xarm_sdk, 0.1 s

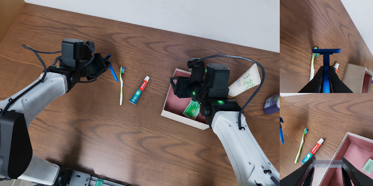R 437 -75 145, 51 57 -65, 40 -82 -41, 42. L 455 205 114, 63 -38 -68, 33 -66 68, 9. Camera 141 -9 760, 33 8 -94, 24 -97 0
right.set_servo_cartesian([437.3, -75.4, 144.7, -147.5, -40.0, 3.8])
right.set_gripper_position(381)
left.set_servo_cartesian([454.9, 204.9, 113.9, 135.1, -16.4, 42.7])
left.set_gripper_position(83)

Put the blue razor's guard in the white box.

right.set_servo_cartesian([453.1, -124.9, 130.0, -181.3, -36.9, 37.1])
right.set_gripper_position(342)
left.set_servo_cartesian([452.2, 238.6, 92.7, 161.2, -24.1, 25.6])
left.set_gripper_position(45)
